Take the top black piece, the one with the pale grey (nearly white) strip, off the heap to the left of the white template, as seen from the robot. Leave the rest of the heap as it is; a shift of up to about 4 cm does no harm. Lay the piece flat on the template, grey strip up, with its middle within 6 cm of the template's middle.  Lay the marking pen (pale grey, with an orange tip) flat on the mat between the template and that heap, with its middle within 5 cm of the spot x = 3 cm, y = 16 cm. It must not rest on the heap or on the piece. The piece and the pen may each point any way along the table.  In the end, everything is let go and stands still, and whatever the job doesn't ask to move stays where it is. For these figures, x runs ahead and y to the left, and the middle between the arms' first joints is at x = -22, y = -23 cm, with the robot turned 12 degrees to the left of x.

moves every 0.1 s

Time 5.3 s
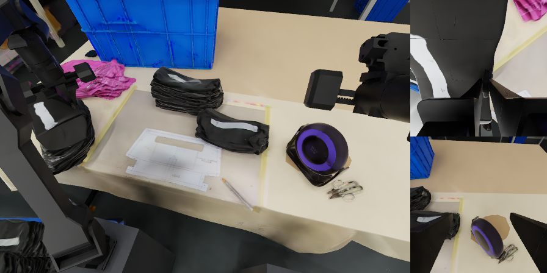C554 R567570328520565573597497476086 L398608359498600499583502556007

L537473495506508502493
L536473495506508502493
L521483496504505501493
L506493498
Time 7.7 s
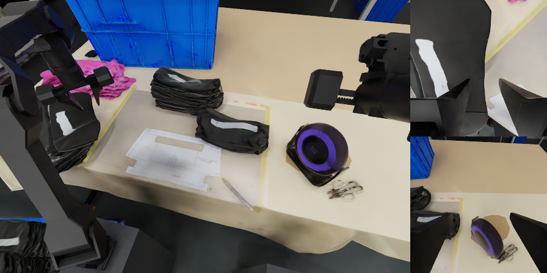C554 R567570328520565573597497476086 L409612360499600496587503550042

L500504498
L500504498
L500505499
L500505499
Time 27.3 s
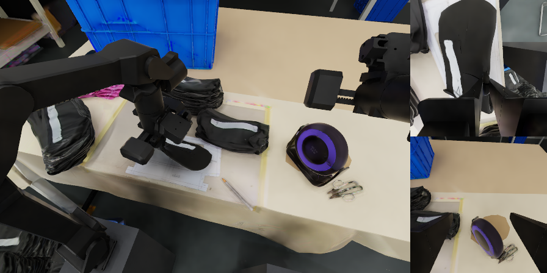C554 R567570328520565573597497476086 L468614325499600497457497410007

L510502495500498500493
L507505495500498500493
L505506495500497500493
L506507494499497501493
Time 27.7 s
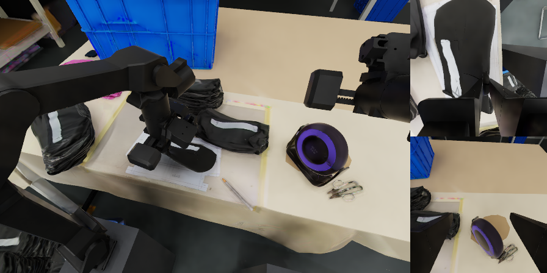C554 R567570328520565573597497476086 L471615323499600497461497408007

L506506495500497500493
L505506496500497500493
L503504497
L501504498
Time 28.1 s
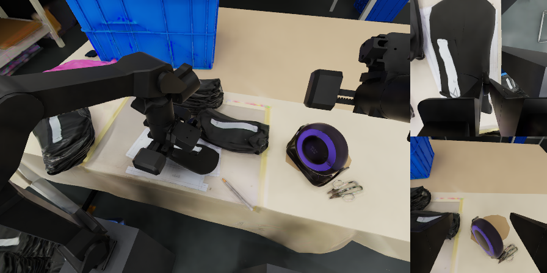C554 R567570328520565573597497476086 L473618321499600497465497407007

L501506498500499500493
L501506498
L501505498500498500493
L501504498
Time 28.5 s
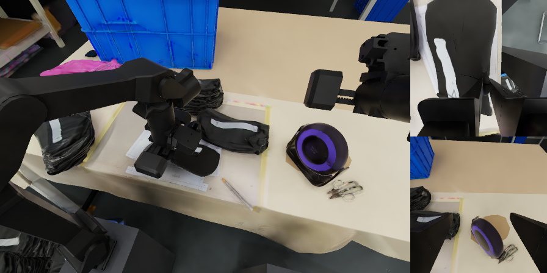C554 R567570328520565573597497476086 L473620320498600497466497406007

L501504498
L501505498
L500504498500499500493
L501504498
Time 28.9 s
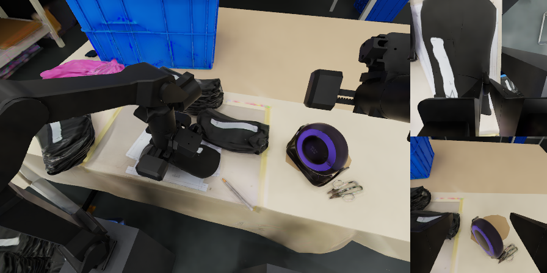C554 R567570328520565573597497476086 L474621319498600497467497406007

L501504498
L501504498500499500493
L501505499
L501505498
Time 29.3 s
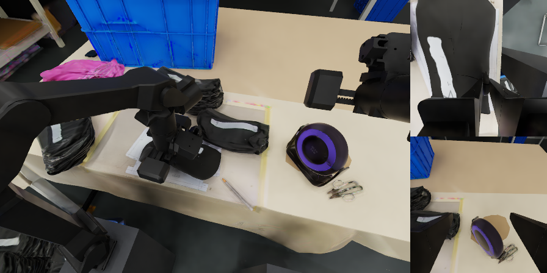C554 R567570328520565573597497476086 L474623319498600497468497405007

L500504498500499500493
L500503499
hold
hold
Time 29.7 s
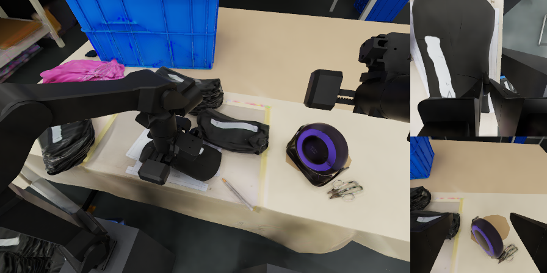C554 R567570328520565573597497476086 L474624318498600497469497405007

hold
hold
L500511499500499500493
L499532495500497500493
L498538493500496500493
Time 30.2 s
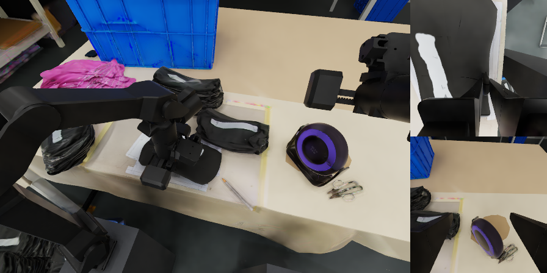C554 R567570328520565573597497476086 L474631317499600498471498404007

L498522495
L500505500
hold
hold
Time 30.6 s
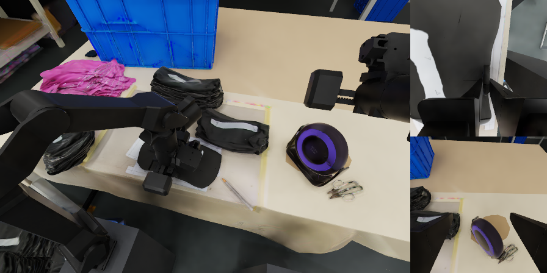C554 R567570328520565573597497476086 L473635316498600498473497404007

hold
L500499500500500500525
L500499500500500500525
L502489499500500500522
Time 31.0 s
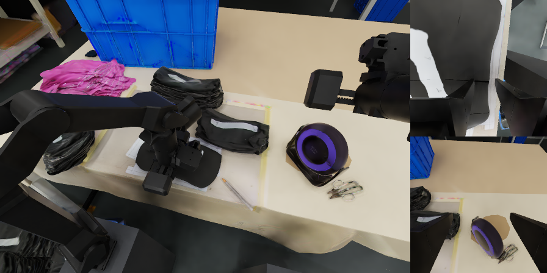C554 R567570328520565573597497476086 L473634316499600498473498404032

L504478499
L512474497500507500500
L517476495500513500500
L524476494501518499500
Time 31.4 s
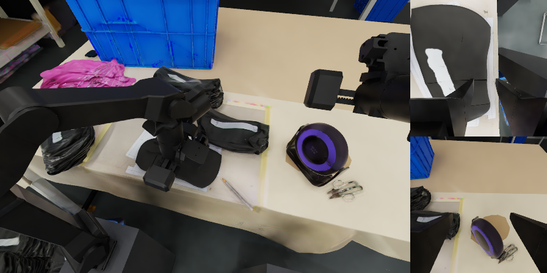C554 R567570328520565573597497476086 L479625315498600498462497408032

L527476493501518500500
L518485494500511500500
L506495498500504500500
hold
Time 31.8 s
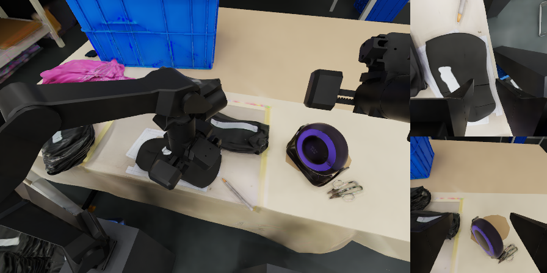C554 R567570328520565573597497476086 L484620313498600498450497413032

hold
hold
L507501500500502500500
L527507499500508500500
L553514495500515500500
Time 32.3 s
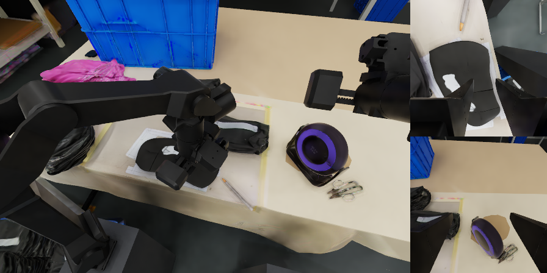C554 R567570328520565573597497476086 L491622313498600498444497417032

L570522487500519500500
L573526479500520500500
L563526475500518500500
L540518481500512500500
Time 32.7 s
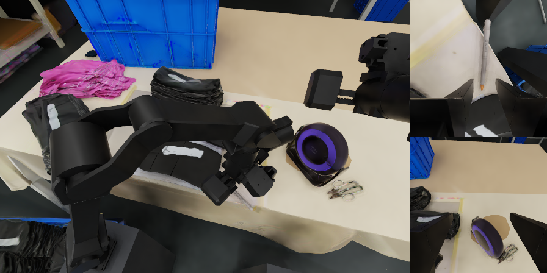C554 R567570328520565573597497476086 L517632305497600498425497434032

L517508492500505500500
L503502499
hold
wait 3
L500501499500500500495
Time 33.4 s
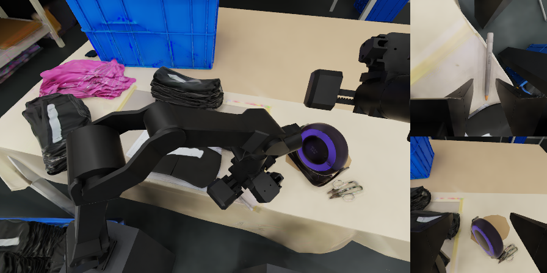C554 R567570328520565573597497476086 L519634304497600498423497436032

L499503499500500500495
L498503499
L498504498
L498503498500501499500
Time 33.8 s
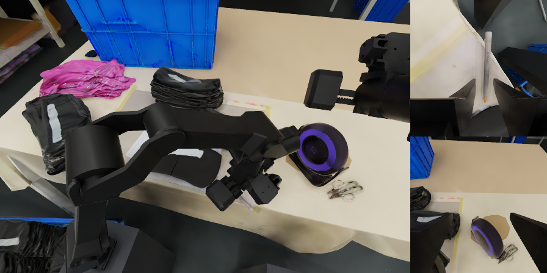C554 R567570328520565573597497476086 L519635303497600498423496436026

L499503499
L499504499
L499504499
L499504499
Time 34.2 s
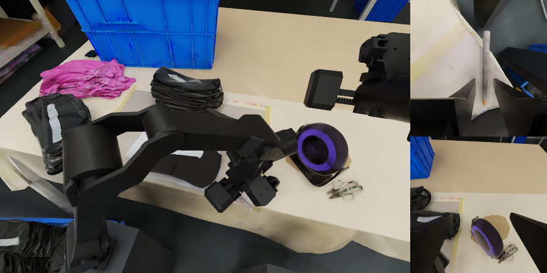C554 R567570328520565573597497476086 L518636303498600498423497437026

L500504500
L500504500
L500505500
L500505500
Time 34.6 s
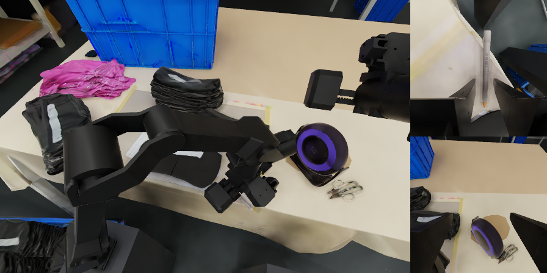C554 R567570328520565573597497476086 L518638303498600499423498437026

L500500500
hold
L500500500
hold
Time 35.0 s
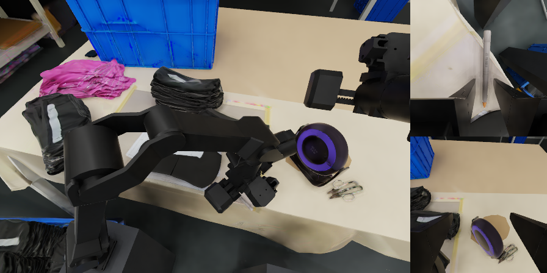C554 R567570328520565573597497476086 L518638303498600499423497437026

hold
L500499500500500499473
L500498500500500499473
L500499500500500500487
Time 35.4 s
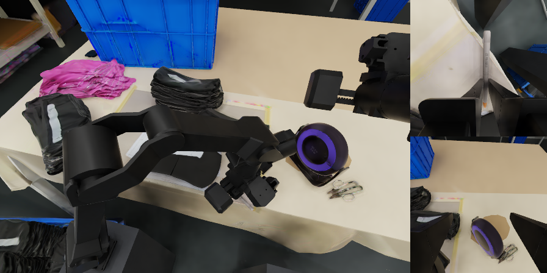C554 R567570328520565573597497476086 L518637303498600498423498437006

L500499500500500500494
L500490501500500500494
L498481501500500500494
L494476503501496499494
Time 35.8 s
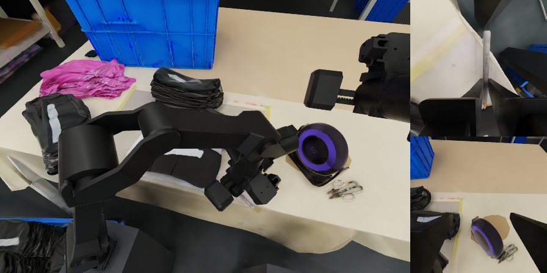C554 R567570328520565573597497476086 L518633303498600498423498436006

L489477505501491500494
L483479507500486500494
L480479508500484499494
L477480508500483499494
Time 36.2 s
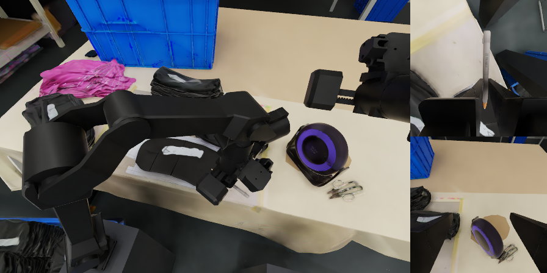C554 R567570328520565573597497476086 L512625306498600499434498425006

L477479509500484500494
L486487505500490500494
L496495502500497500494
hold
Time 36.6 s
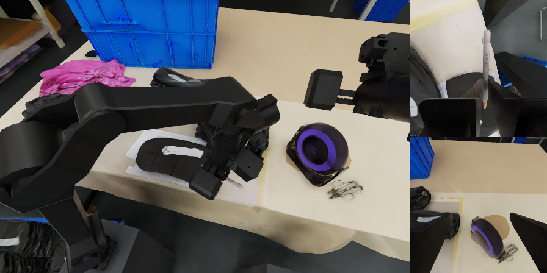C554 R567570328520565573597497476086 L506620308498600499446498416006

hold
hold
hold
L498500503500498500494
L494502511500494500494
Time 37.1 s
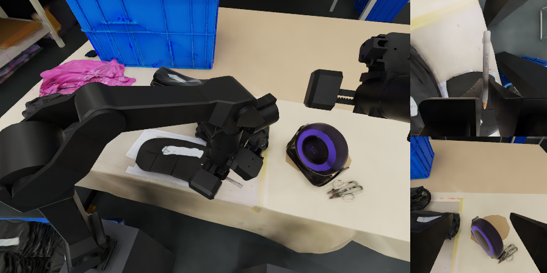C554 R567570328520565573597497476086 L506620309498600499447498415006

L487503522500488500494
L478506532500482500494
L469507540500477500494
L461509545500473500494
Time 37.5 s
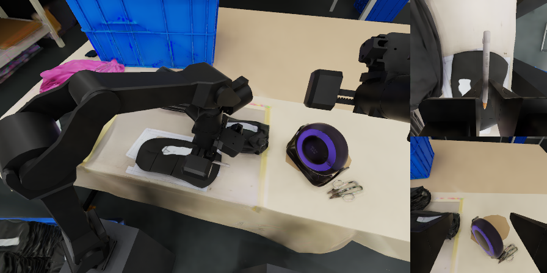C554 R567570328520565573597497476086 L496622322499600499471499404006

L453510547500470500494
L445511546499468501494
L438511543499466500494
L432511538500465500494
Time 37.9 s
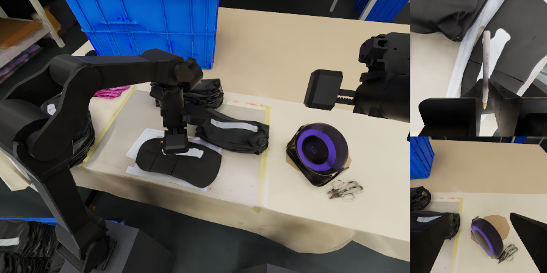C554 R567570328520565573597497476086 L473626340499600498517498401006

L430510531500466500494
L431510524499467500494
L433510517500468500494
L437510510500471500494
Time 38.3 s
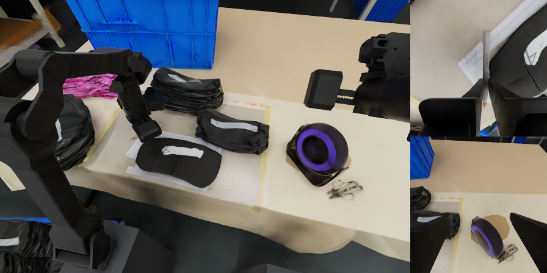C554 R567570328520565573597497476086 L445630349499600498559499419006

L445508504499475500494
L455506501499480500495
L467505499500485500495
L480503499500491500495
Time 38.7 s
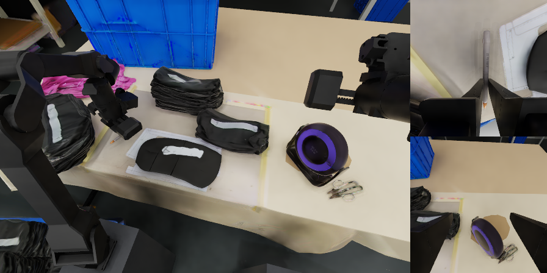C554 R567570328520565573597497476086 L429632349500600497578498437005

L492501499500496500495
hold
hold
hold
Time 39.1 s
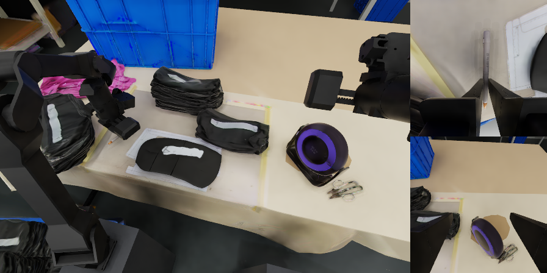C554 R567570328520565573597497476086 L428633349500600497579498439005

hold
L500502500
L501504500
L500505500
L500505500
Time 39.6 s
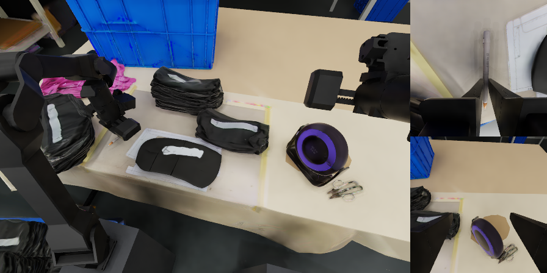C554 R567570328520565573597497476086 L428634349500600497579499439005

L500505500
L500505500
L500505500
L500505499
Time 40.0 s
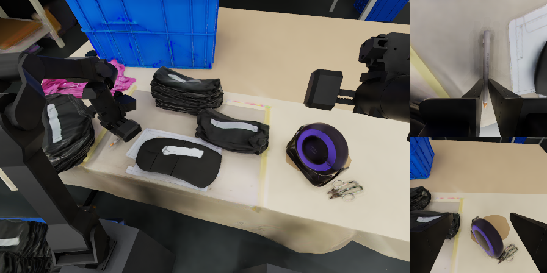C554 R567570328520565573597497476086 L428636349500600497579499439005

L500505499
L500505499
L500504500
hold
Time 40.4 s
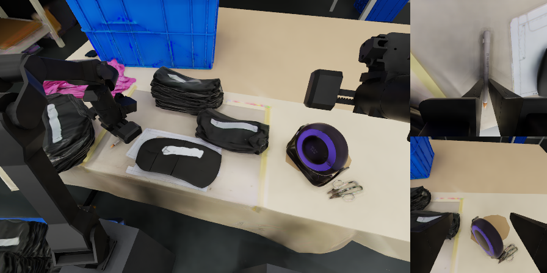C554 R567570328520565573597497476086 L428637349500600497579499439005

hold
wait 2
L500500500500500500523
L500499500500500500523
L502488499500500500519
